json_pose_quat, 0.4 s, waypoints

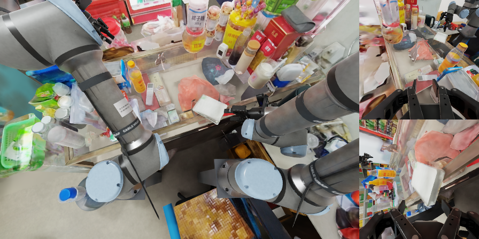R 293 -239 75, 28 75 -59, -14 -58 -80, 88. L 689 359 190, -20 -71 -67, -98 13 15, 42. Camera 8 11 737, 37 -1 -93, -2 -100 1
{"right": {"position": [0.293, -0.239, 0.075], "rotation": [0.440, -0.884, 0.127, -0.096], "gripper": 0.088}, "left": {"position": [0.689, 0.359, 0.190], "rotation": [0.346, 0.623, -0.669, 0.210], "gripper": 0.042}}

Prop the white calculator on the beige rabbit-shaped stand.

{"right": {"position": [0.292, -0.239, 0.059], "rotation": [0.453, -0.866, 0.189, -0.099]}}
